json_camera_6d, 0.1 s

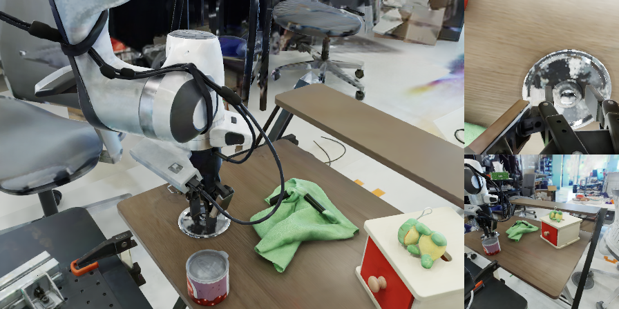R -54 113 817, 0 84 55, -72 -38 59, 40. Camera 553, 0 -84 -54
{"arm": {"position": [-0.054, 0.113, 0.817], "rotation": [-0.697, 0.394, -0.599, -0.717, -0.379, 0.585], "gripper": 0.040}}

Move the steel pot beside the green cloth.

{"arm": {"position": [-0.069, 0.058, 0.814], "rotation": [-0.649, 0.411, -0.640, -0.761, -0.350, 0.547], "gripper": 0.040}}
